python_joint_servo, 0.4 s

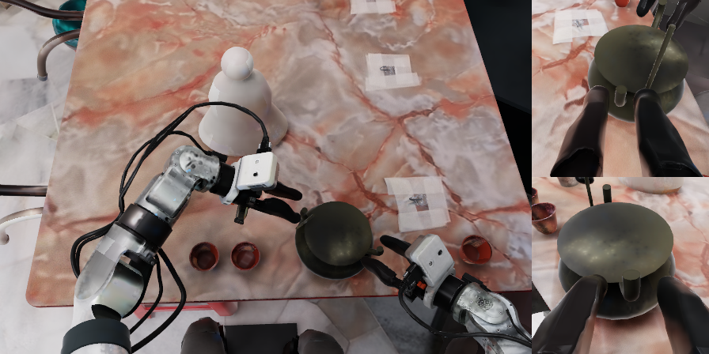R joints 30 -74 4 -17 57 -7 30, 232 -190 422, 65 63 -43, 69 -72 -1, 31. L joints -60 24 -45 34 -27 13 -71, 306 -64 436, -17 -85 -49, -98 19 2, 18. Camera 76 -11 1059, 41 -1 -91, -3 -100 0
right.servo_j([0.518, -1.298, 0.067, -0.297, 1.001, -0.115, 0.516])
right.gripper.move(0.031)
left.servo_j([-1.048, 0.419, -0.785, 0.588, -0.475, 0.235, -1.231])
left.gripper.move(0.018)

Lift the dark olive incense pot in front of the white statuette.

right.servo_j([0.518, -1.296, 0.070, -0.296, 0.998, -0.115, 0.516])
right.gripper.move(0.030)
left.servo_j([-1.042, 0.418, -0.786, 0.593, -0.466, 0.229, -1.230])
left.gripper.move(0.016)
